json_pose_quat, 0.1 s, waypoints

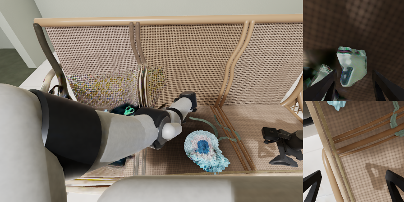R 346 -417 114, 8 29 -95, 96 -28 0, 89. L 536 -54 42, 0 1 -100, -92 -38 0, 49. Base. Camera 64 57 697, 70 1 -71, 1 -100 -1
{"right": {"position": [0.346, -0.417, 0.114], "rotation": [0.093, -0.789, -0.594, -0.123], "gripper": 0.089}, "left": {"position": [0.536, -0.054, 0.042], "rotation": [0.003, -0.832, 0.555, 0.001], "gripper": 0.049}, "base": [0.000, 0.000, 0.000]}

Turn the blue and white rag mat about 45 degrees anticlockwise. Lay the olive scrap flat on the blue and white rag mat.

{"right": {"rotation": [0.094, -0.788, -0.595, -0.127]}, "left": {"position": [0.532, -0.052, 0.034], "rotation": [0.007, -0.832, 0.555, 0.000]}, "base": [0.000, 0.000, 0.001]}
